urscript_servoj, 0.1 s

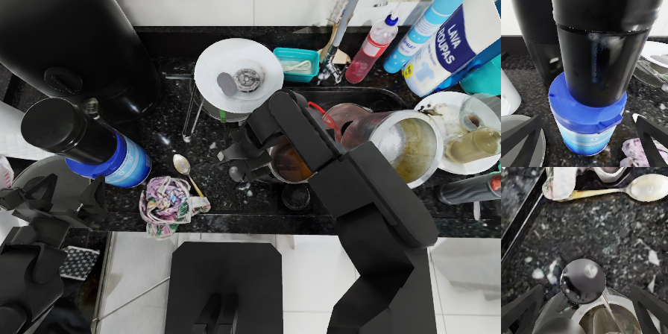R joints -58 24 60 -64 -19 88 25, 442 -106 65, -22 39 -89, 86 51 2, 92. L joints -3 -32 -26 132 11 39 -47, 371 222 182, 94 -1 -34, -1 -100 1, 99. Camera 283 -146 624, 26 2 -97, 1 -100 -1
servoj([-1.0132, 0.4215, 1.0533, -1.1172, -0.3306, 1.5387, 0.4316]) # right
rq_move(21) # right
servoj([-0.0600, -0.5552, -0.4608, 2.3095, 0.1884, 0.6823, -0.8257]) # left
rq_move(2) # left

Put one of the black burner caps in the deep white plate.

servoj([-1.0196, 0.4193, 1.0689, -1.1086, -0.3263, 1.5482, 0.4340]) # right
